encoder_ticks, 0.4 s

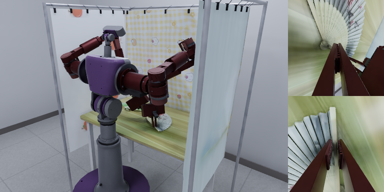R joints 16 92 -29 -108 -78 -70 40, 275 -153 26, -11 -22 -97, -89 46 0, 10. L joints 151 -101 -110 -107 43 22 100, 327 -34 62, 20 -56 -80, 28 -75 59, 0. Camera -810 -966 741, 72 60 -34, 64 -77 0
2236,3097,1723,816,1165,1253,2506,10,3771,896,793,827,2541,2298,3188,0

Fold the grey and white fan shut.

2272,3050,1724,786,1211,1281,2609,5,3771,894,743,886,2538,2223,3175,0
